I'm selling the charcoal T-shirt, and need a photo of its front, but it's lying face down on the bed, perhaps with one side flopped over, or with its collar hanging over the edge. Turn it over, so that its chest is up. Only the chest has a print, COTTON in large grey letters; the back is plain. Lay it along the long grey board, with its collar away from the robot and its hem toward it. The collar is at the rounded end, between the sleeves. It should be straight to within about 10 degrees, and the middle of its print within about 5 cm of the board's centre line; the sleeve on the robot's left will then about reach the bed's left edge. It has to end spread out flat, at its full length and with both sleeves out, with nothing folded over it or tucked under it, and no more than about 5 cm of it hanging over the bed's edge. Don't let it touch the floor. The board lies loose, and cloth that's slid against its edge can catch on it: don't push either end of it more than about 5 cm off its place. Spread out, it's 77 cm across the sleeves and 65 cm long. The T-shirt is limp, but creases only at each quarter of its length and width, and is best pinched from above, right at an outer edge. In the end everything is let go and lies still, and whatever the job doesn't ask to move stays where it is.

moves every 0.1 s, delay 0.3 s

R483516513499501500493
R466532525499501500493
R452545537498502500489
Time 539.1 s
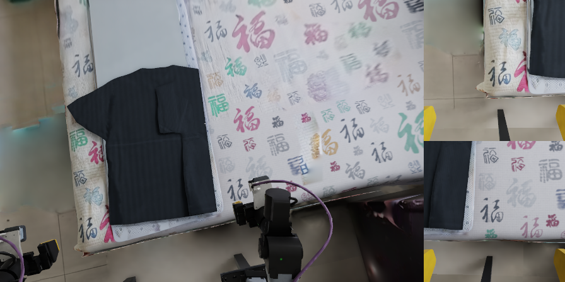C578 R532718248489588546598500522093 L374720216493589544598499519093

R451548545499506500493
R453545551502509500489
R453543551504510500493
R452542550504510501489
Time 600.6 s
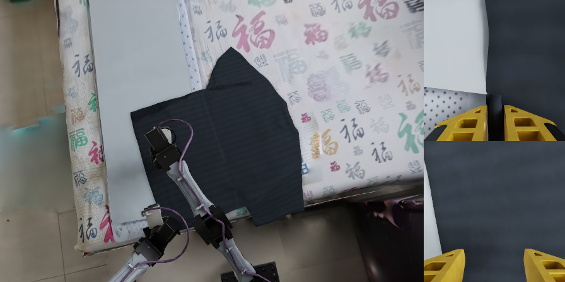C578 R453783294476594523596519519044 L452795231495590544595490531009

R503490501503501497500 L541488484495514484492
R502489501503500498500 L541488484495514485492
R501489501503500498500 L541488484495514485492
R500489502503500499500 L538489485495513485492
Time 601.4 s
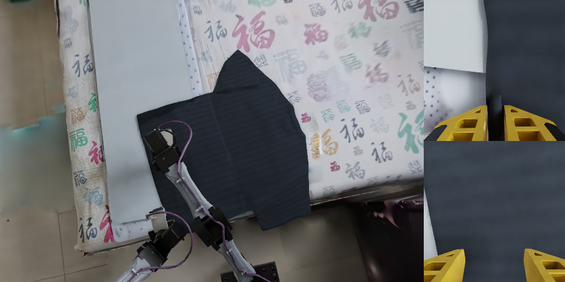C578 R457782293485596525598510519044 L459794227503590544594483528009

R499498502 L506495502500502497492
R498498502 L502496503
R498498502 L501496504
R499499502 L500497504
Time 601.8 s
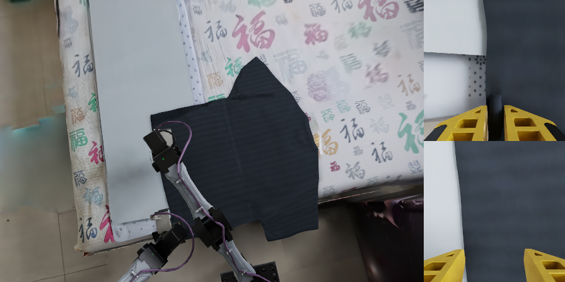C578 R457782293486596526598509520044 L464793225512591540595477522009

L499497504
R500502500 L499497504
R500502500 L499497504
R500502500 L499497504
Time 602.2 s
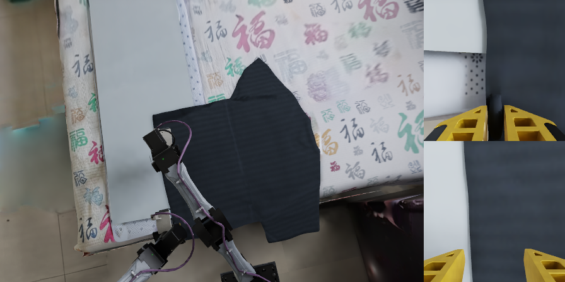C578 R456781293485595527598510520044 L465793225514591539595476521009

L500497504
R500502500 L500497503
R500502500 L500497503
R500502500 L500497503
L500497503
R500502500 L501498502
L501498502
L501498502
L500499502
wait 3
R492507500501499499500
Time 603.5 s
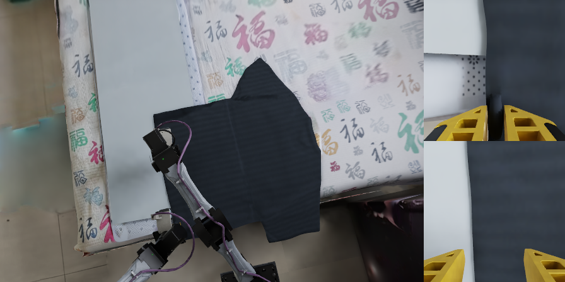C578 R456781293485595527598510520044 L465792226515591540595476521009

R485511500502499499500
R477519500503499498500
R472529501503499497500
R477541502502500495500
R485549502501501493500
R496547503500503492500
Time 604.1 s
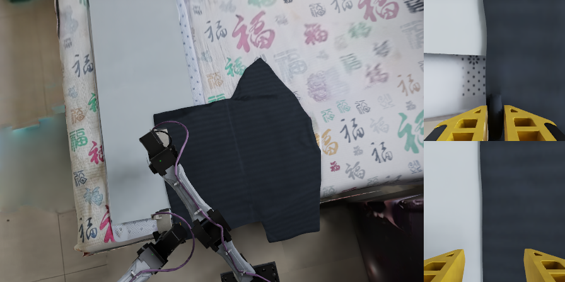C578 R452779293483594529597510522044 L465792226515591540595476521009

R500540506502504493500
R501534507502504495500
R501533505502503497500
R500532503501503497460
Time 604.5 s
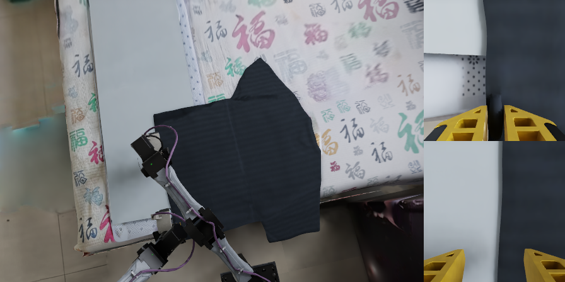C578 R447788292487595529597505526044 L465792226515591540595476521009

R501533500499503497460
R501527499499503497478
R502527499499503497500
R502527498498503497500
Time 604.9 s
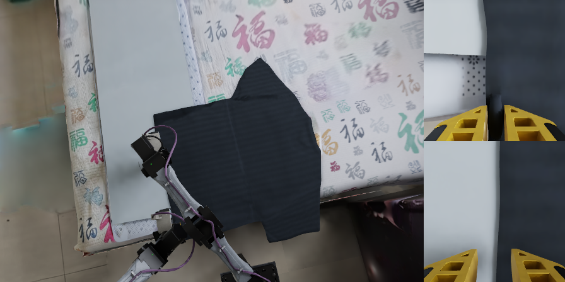C578 R447790293488594532597503525011 L465792226515591540595476521009

R502528497498503497500
R503526497497502497500
R503520496498502497500
R502510499
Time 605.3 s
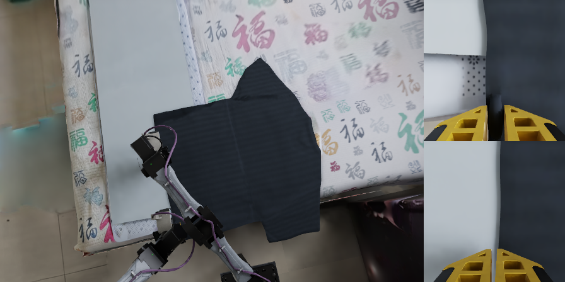C578 R446791294488594533597503525000 L465792226514591540595476521009

R503506499
R504506498
R504506498
R503506498
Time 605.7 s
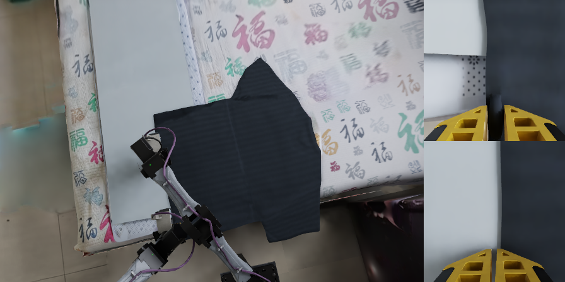C578 R446795294490594533597502523000 L465792226514591540595476521009

R504506498
R504506497
R503505497
R503505497
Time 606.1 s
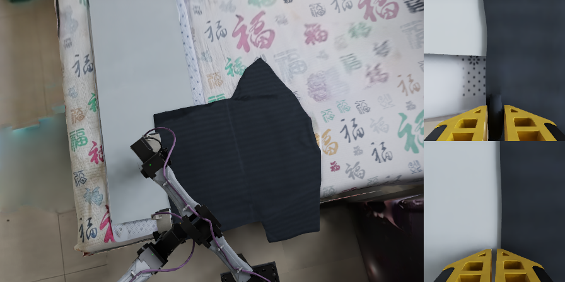C578 R446795294490594533597502523000 L465792226514590540595476521009

R503505497
R504505497
R505498497
R506490497
R508487497498499499522
R509484498498499499522
R511485498498499499539
R515486499498500498524 L498501499
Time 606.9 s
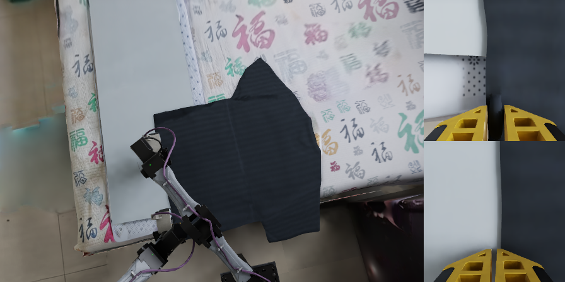C578 R446795294490594534597502523003 L465792226514590540595476521009

R516487499498500498513 L497502498
R518489498498500497500 L495503498
R518489498498500497500 L495503498
R517489498498500497500 L495503498
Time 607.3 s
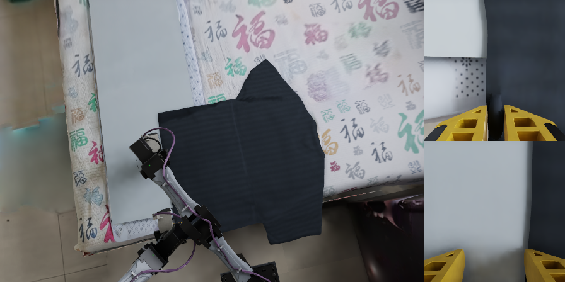C578 R445795294488593534597504524044 L466791226516590541595475519009

R517489499498500497500 L495503498
R518489499497500497500 L496503498
R518489498497500496500 L496502498
R517489498497500497500 L496502498
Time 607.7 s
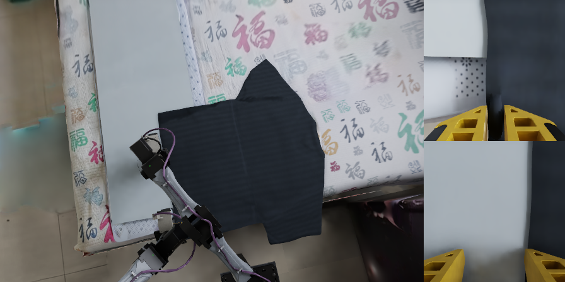C578 R445795294488593534597504524045 L466791226516590541595475519009

R518488499497501497500 L496502498
R517489498497501497500 L496502499
R516489498498501497500 L497502499
R514489498498501497500 L497502499
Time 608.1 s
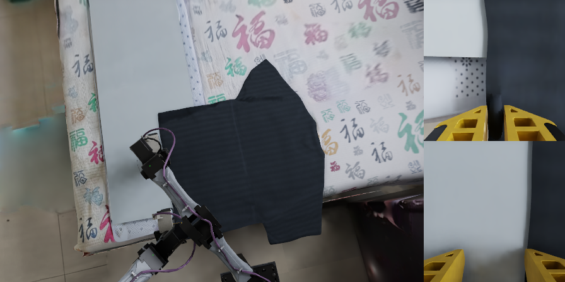C578 R445795294488593534597504524045 L466791226516590541595475519008

R511490499499501497500 L496502499
R507492500 L495502500
R503494501 L495502500
R493494502503499501500 L495502500
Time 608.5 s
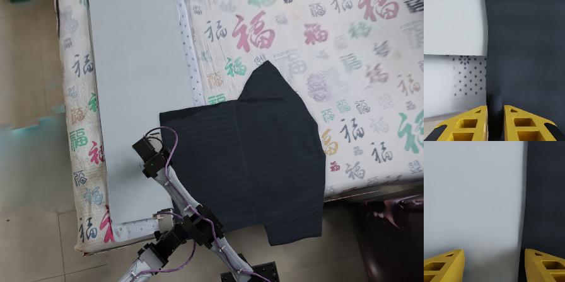C578 R447794293489594531597503524045 L467791226517590540595474519008

R487494502504499502500 L495502500
R488494502503499502500 L495502500
R488494502503499502500 L495502500
R489495502503499503500 L496502500
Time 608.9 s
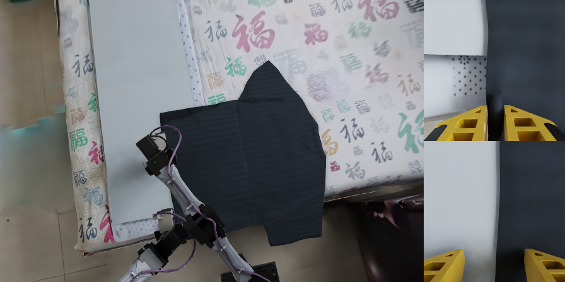C578 R452794293493595529598500522045 L467791226517590540595474519008

R490498503503499503500 L497501500
R489498505503499505500 L505498501501502499492
R490498504502499504500 L508498500501504498492
R491499503502499504500 L508498500501504498492
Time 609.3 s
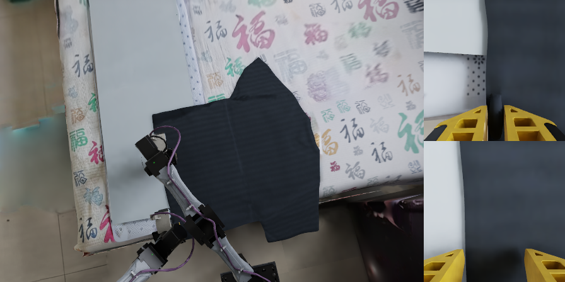C578 R453793293495595530598498522045 L464792226513591540594477523009

R490494503502499505500 L508498500501504498492
R489490503501498505500 L507498499501504499492
R485491501501498505500 L506499499501504499492
R481492501500498504500 L506498499501503499492
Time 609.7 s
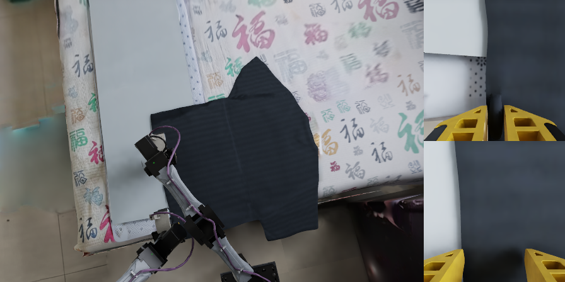C578 R452793293495595530597498522045 L464792226512591540594477524009

R484497498499498503500 L506499499501503499492
R488506495497498501500 L506498500501503498492
R497519489494498498500 L505498501
R499520490494499498500 L504498501
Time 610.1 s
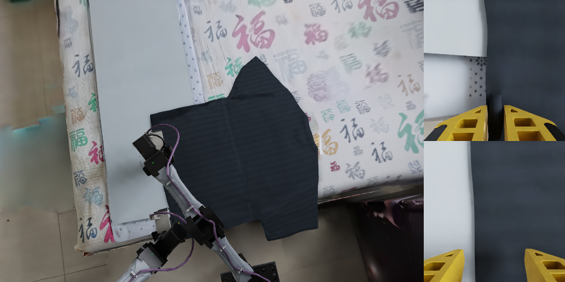C578 R450789295491594533597501523045 L464792226512591540594477523008

R499518492494499499500 L505498501
R499518492494499499500 L504498501
R499516493495499499500 L504498501
R499510495497500499500 L504498501
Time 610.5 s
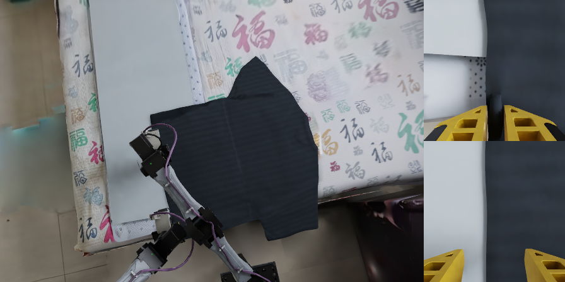C578 R447786295489593535597503524045 L464793226513591540595477523009

R499502497 L504498500
R498497500 L504498500
R498497501 L503498500
R499497501 L502498500
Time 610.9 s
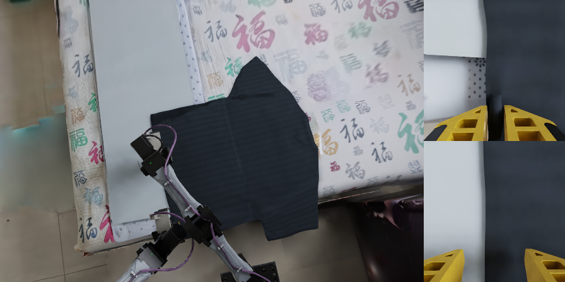C578 R447791293490595531597502524045 L464793226513591541595477522009

R500498501 L502499500
R500498501 L502499500
L501499499
R500498501
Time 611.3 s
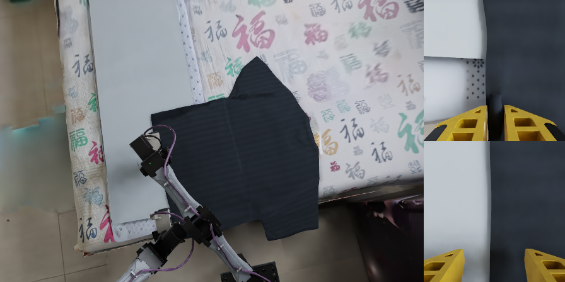C578 R447791293490595531597502525045 L464792226513590541595476522009

hold
hold
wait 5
R503504501
R506509501
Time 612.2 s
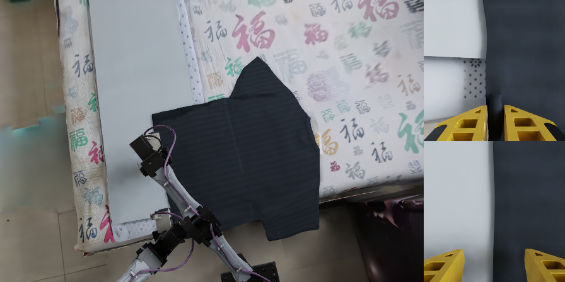C578 R447791293490595531597502524045 L465792226514590541595475521009

R506515501
R504511503
R504509503
R504509503
R504508503
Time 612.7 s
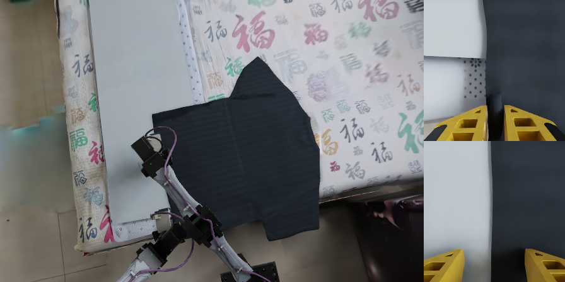C578 R447794293490595530597502524045 L465792226515590541595475521009

R504508502
R504508502
R504508503
R503507502
R501507501
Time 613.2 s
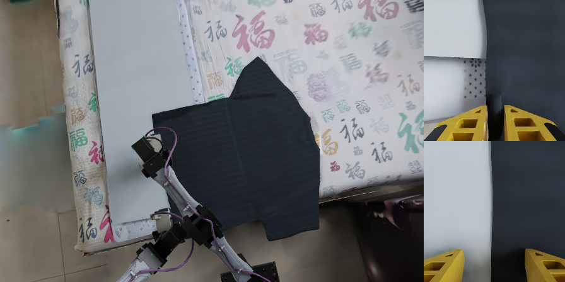C578 R447795293490595531597502524045 L465792226515590541595475521009

R502507501
R502507501
R501507501
R502507501
R502507501
R501507501
R502507501
R502507501
R502507501500499499460
R502507501500499499460
R498508498498498500476
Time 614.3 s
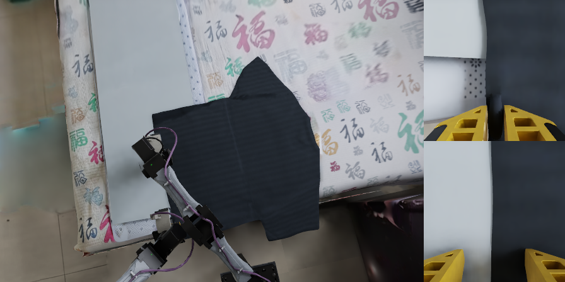C578 R447795293490594531597503524045 L465792226515590541595475521009

R498509497498498500492
R499508497498498500492
R499508497498498500492
R499507497
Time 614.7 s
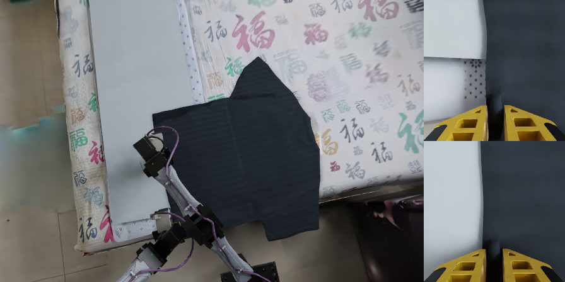C578 R449794294491594533597501523009 L465792226514590541595475521009

R499507497
R499507498
R499506498
R499506498
R499506498
R499506498
R499506498
R499505498
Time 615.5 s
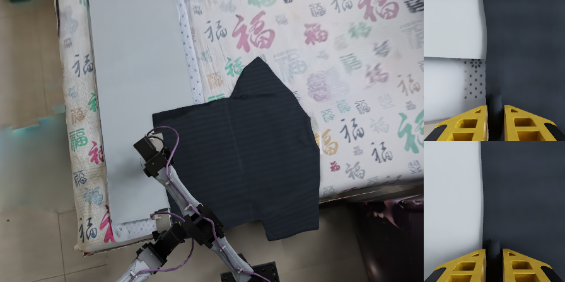C578 R449795294491594533597502523009 L464792226514590541595475521009

R499505498
R499505498
R499505498
R499504498
R499504498
R499504498
R499504498
R499504498
R499504498
R499504498
R499504498
R498498500499500502492 L494500500499498502492
R496491501498501505492 L488500501499496504492
R493489504497502510492 L483498503499498507492
R490489506496503515492 L479496505498499510492
R488487509496504520492 L475493506497501514492
R485485511496505523492 L471491509497502517492
R486482514496506525492 L469488512498503518492
R486478515496507526492 L468487513498504519492
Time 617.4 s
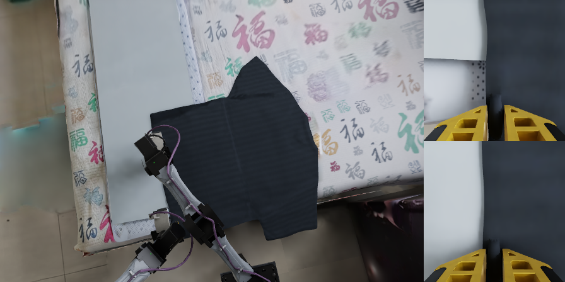C578 R446794294482594529597511523009 L462792226511591540595478522009

R485473517496508527492 L467484514498505521492
R485468518497508528492 L466482516498505521492
R485462521497509529492 L465479518498506522492
R485456524498509530492 L464478521499506522492
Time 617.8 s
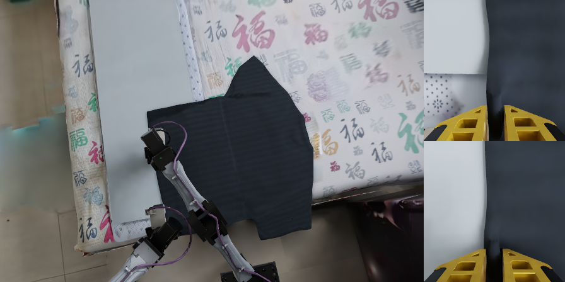C578 R442794297465590525593531520009 L457789229503593537597489520009

R485449526499509531492 L465476523499506523492
R484446527500509531492 L465475524500505523492
R485443527500509530492 L466475524500505522492
R485438528501509529492 L466476524500504522492
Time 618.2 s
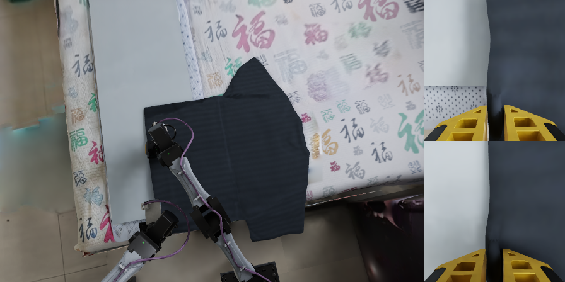C578 R438791300444580521583554513009 L450782232492594534599502516009

R487437528501509528492 L466475524500504521492
R489437528502509527492 L467473524500504520492
R491435528502509526492 L468472524500504519492
R492433528503509526492 L469471525500503518492
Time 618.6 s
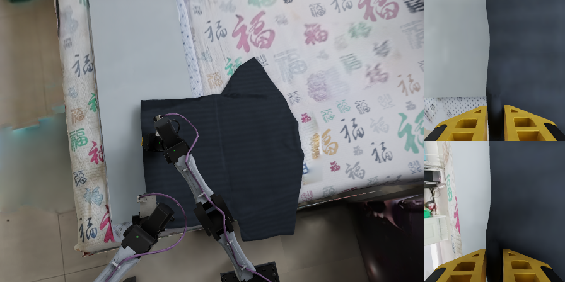C578 R434783306425563522565576505009 L443772238481592534598517509009

R494432528503509525492 L469471524501503518492
R495430528503510524492 L469470524501503517492
R496427528504510524492 L469469524502504517492
R497422529505511524492 L469467524502504516492
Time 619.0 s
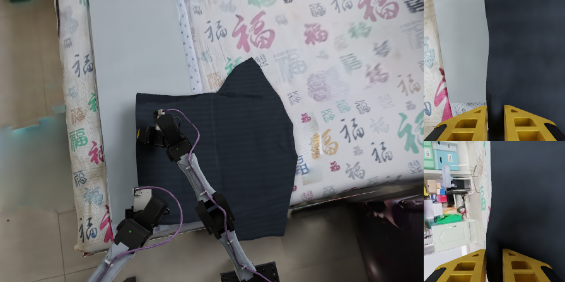C578 R430775311416548524550587500009 L438763242475590535597525505009

R498416529506512524492 L467465524502504516492
R500412529507513525492 L466464523502504516492
R502410528507514525492 L464462523502505516492
R503410527507515524492 L463460522502506516492
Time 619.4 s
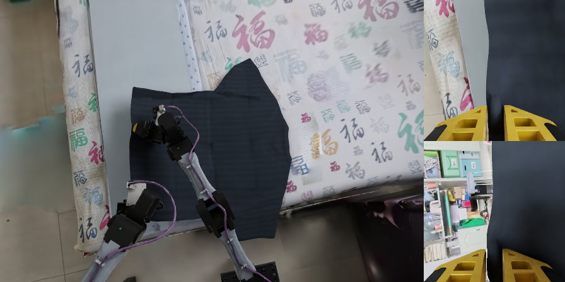C578 R427767315409532527532595494009 L432752247470588537594533498009

R505414525507516522492 L464464521502506515492
R506419522507516520492 L464467519502505515492
R507429518507515517492 L467476515502503515492
R509435517507514514492 L470481514502502514492
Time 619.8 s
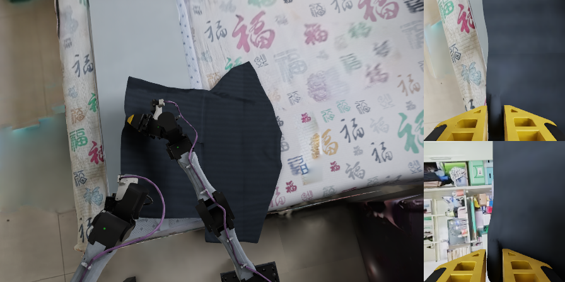C578 R425754320407516533514599493009 L426740252468586541592538491009

R510442515507513511492 L476487512502500513492
R511446513507511509492 L481489511502499511492
R511448512507510508492 L484491510503498509492
R511449511507509508492 L484494510503497509492
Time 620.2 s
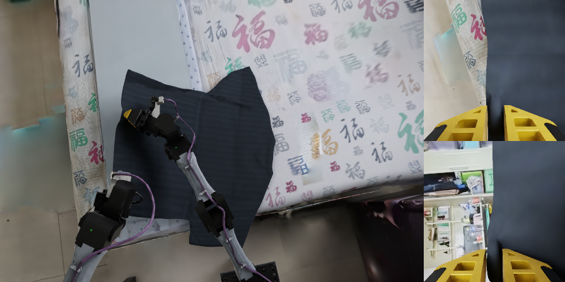C578 R424747322408507539504600492009 L421734254467584542589543485009

R512449512508509508492 L484496510503496509492
R512449512508509508492 L484496510503496508492
R511453510507509507492 L486496510503496507492
R510461508506507506492 L491497508503497505492
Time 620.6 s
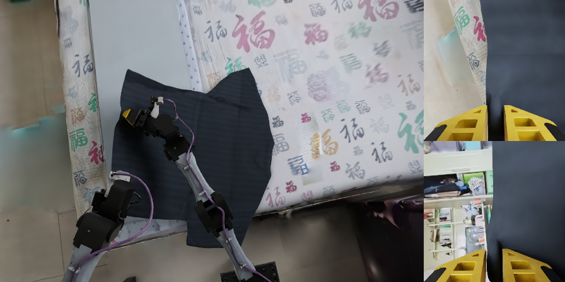C578 R423746322409506540503600492009 L420732254467584543588544484009

R509469505504505504492 L495498505502498503492
R507473503503504503492 L498498503
R507476502502503502492 L500498502
R506479501502502501492 L500498502
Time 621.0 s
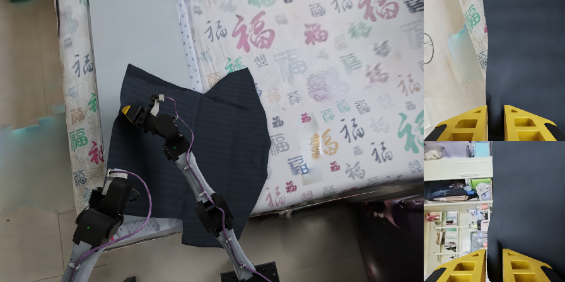C578 R424741324411501545499600496009 L416732255460581542585550485009

R505484500
R503491500
L502502500
R498505500 L503503500
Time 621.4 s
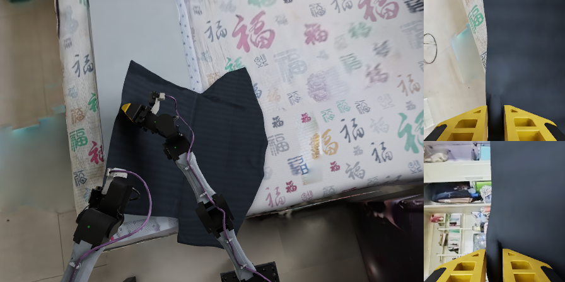C578 R425736325412498547497600499009 L416731256458580543584552486009

R498506500 L503503500
R498506500 L503503500
R498507500 L503503500
R498507500 L503503500
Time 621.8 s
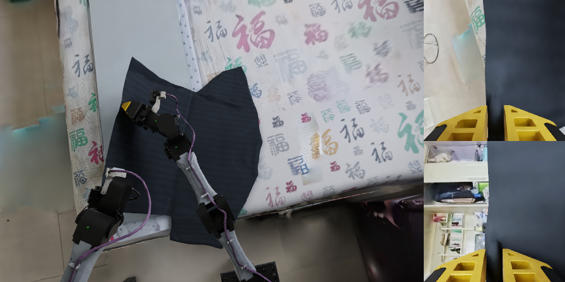C578 R426733325412496547496600500009 L415731256458580543584552487009

R498507500 L502503500
R498507500 L502502500
R498506500 L502502500
R499506500 L502502500
